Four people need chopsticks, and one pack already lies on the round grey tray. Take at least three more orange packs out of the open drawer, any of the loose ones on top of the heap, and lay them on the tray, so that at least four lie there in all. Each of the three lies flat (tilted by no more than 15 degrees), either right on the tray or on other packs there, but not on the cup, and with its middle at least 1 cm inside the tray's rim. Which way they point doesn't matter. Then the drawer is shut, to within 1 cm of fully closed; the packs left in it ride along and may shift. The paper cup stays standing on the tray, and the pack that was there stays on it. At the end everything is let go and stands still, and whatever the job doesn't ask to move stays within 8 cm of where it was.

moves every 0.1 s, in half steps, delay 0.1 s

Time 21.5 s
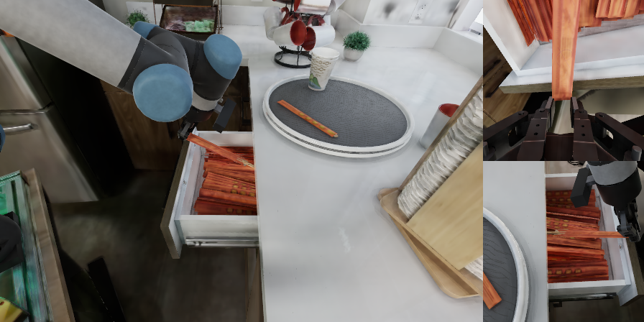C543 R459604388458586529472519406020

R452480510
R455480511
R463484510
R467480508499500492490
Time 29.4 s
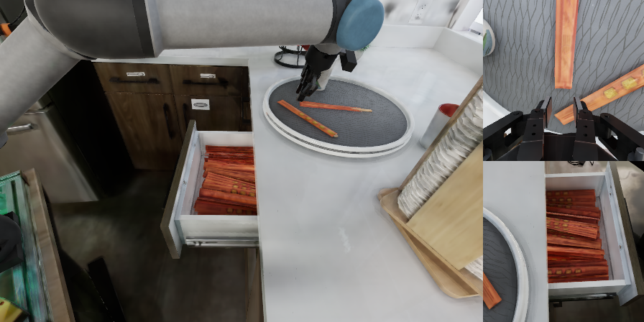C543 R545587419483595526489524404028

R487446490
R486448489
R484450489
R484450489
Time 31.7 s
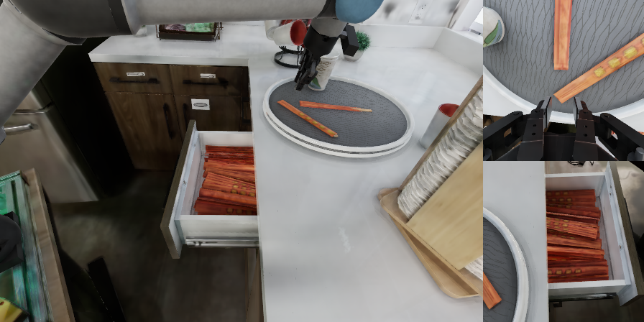C543 R541577415484595526489524404028

R447528436
R431536428504502498500
R414542420
R397548412504504498500
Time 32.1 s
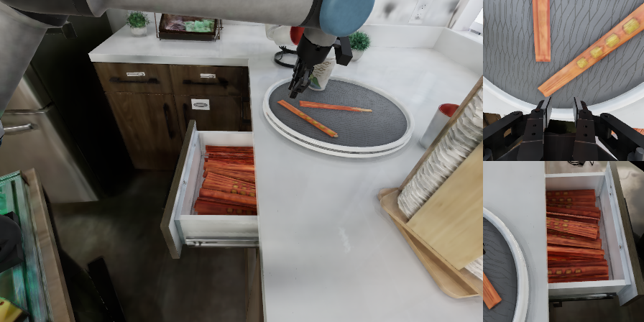C543 R536580408484595527488525404028

R380554409
R364558407504504498500
R351562407504504498500
R338566408504504498500
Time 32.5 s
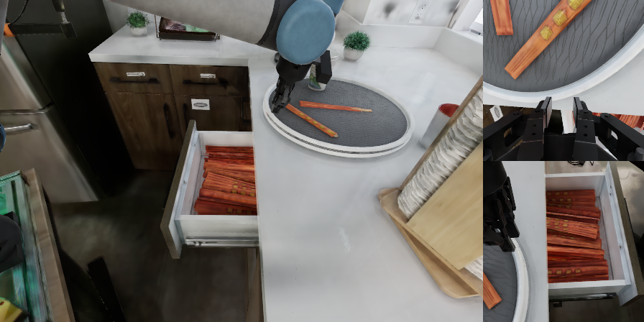C543 R522587397485595528487526404028

R331568411
R327568417504504498500
R329566425
R335562434504502498500
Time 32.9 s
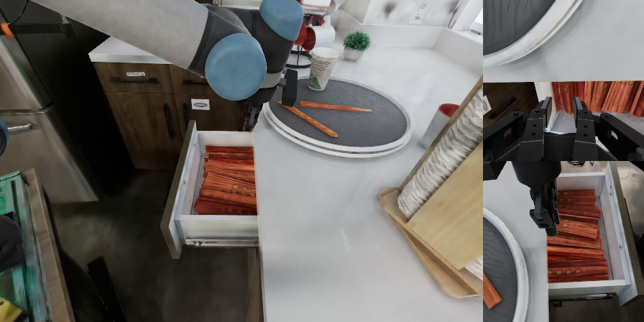C543 R502595386486595529486527405028

R348556443
R365548453504502498500
R389538462
R418528473
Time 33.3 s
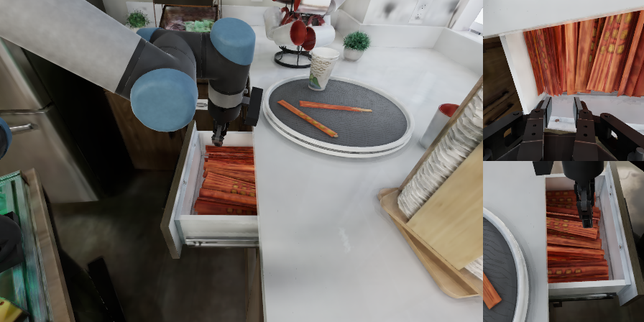C543 R484602378487594530485528405028

R449518483
R472510491
R486504498
R496502500
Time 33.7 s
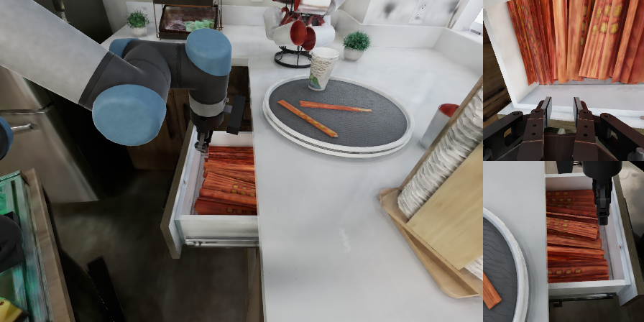C543 R476604376487594531485529406028

hold
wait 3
R497510503504500500500
R494520505506500499500
R492530506511498500500
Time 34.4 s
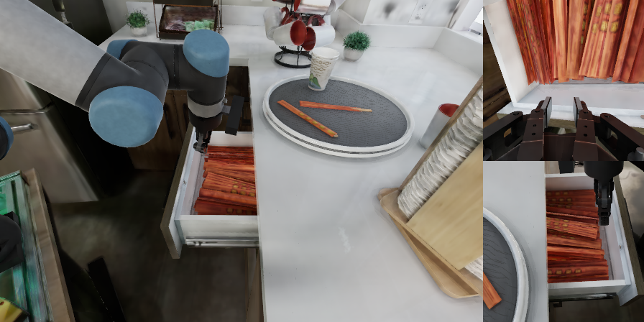C543 R475605376487594532485530406028

R488538508512498501500
R488544508513498501500
R487546510514498502500
R487548510514498502500
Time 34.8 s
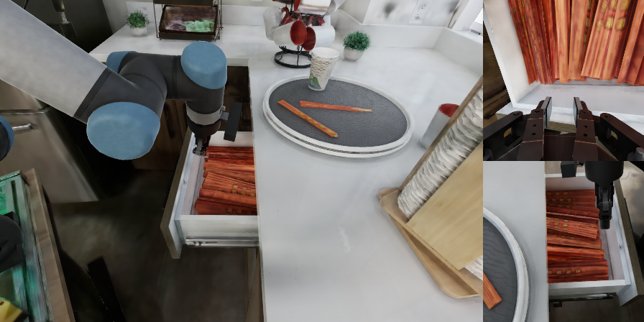C543 R474608377487592536485534407028

R485548511514498502500
R485548511514498502500
R485546511514498502500
R484546509514498502500
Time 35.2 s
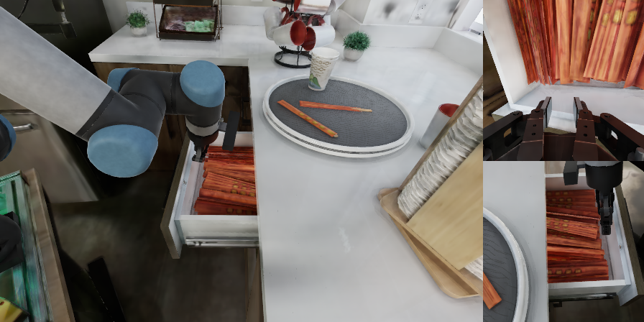C543 R473613378487590542486540409028

R486546508514498502500
R486546508513498501500
R486546508513498501500
R488538508512498501500
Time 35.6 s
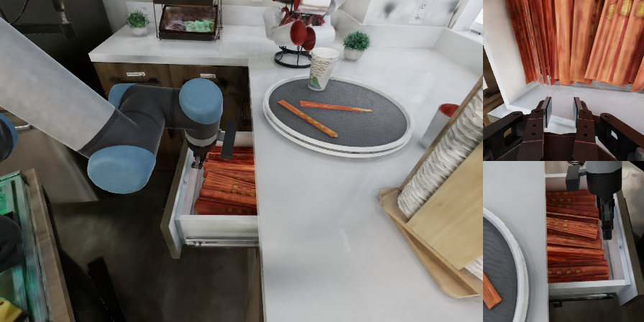C543 R471618379486587547487545412028

R491536509510498502500
R491534509507498501500
R493530508507498501500
R493530510
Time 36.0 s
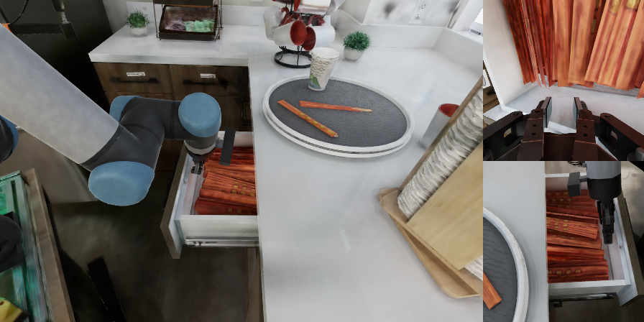C543 R470622380486585551487549414028

R493530510
R494528511
R496524511
R496524511
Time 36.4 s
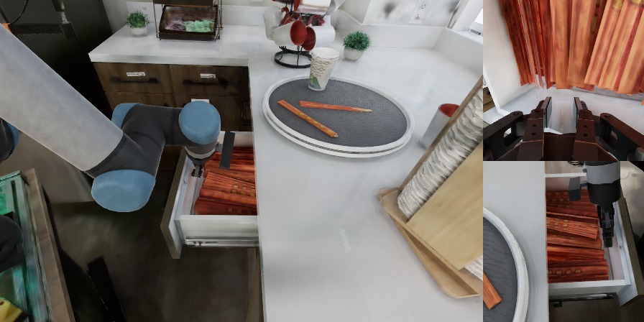C543 R470625381486584552488551415028

R496522511
R496520511
R496520511
R496518511
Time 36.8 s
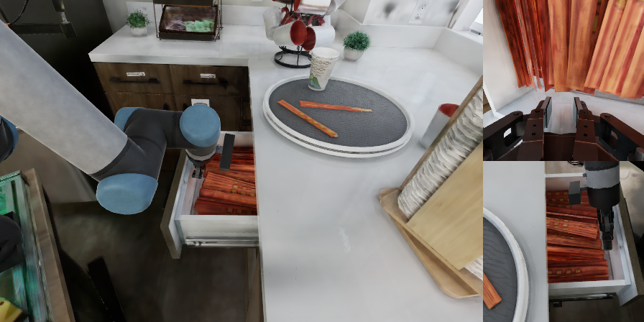C543 R470628382486584552488551415028

R496516511
R498514510
R497514508
R497512508
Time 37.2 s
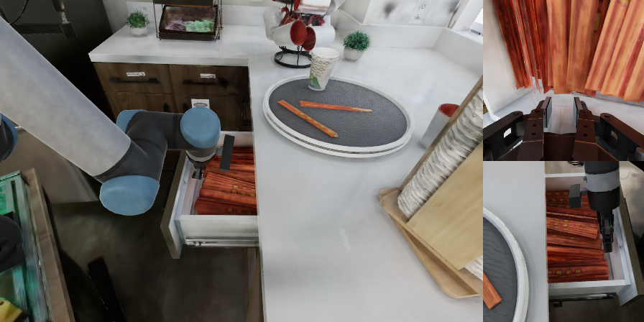C543 R470629383485584552488551415028

R499512507
R499512507
R499510507
R501508506
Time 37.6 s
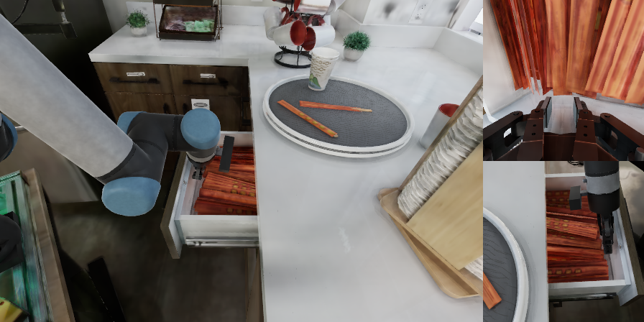C543 R470630384485584552488551415028

R501508506
R501508506
R501508508
R501510508
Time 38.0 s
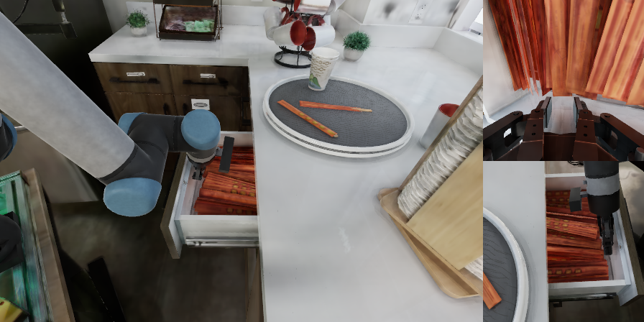C543 R469631384485584552488551415028

R501510508
R502508505
R502506504
R502504504
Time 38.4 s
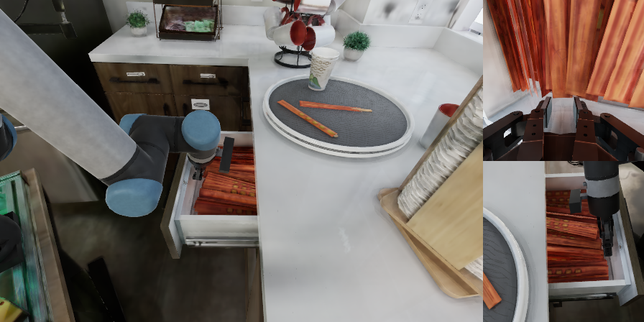C543 R469632385485584552488551415028

R503502503
R503502503
R505502502
R503502503
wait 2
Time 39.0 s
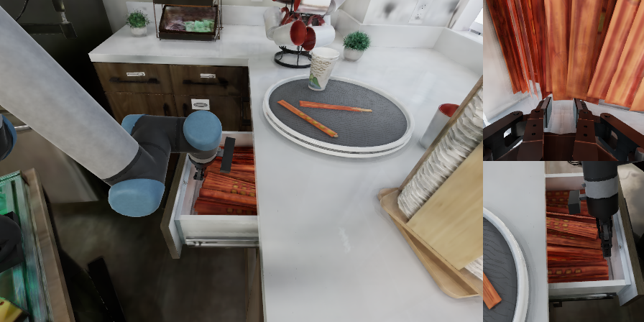C543 R470632385485584552488551415028

hold
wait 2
R499500498500500500472
R499500498500500500472
R499500498500500500472
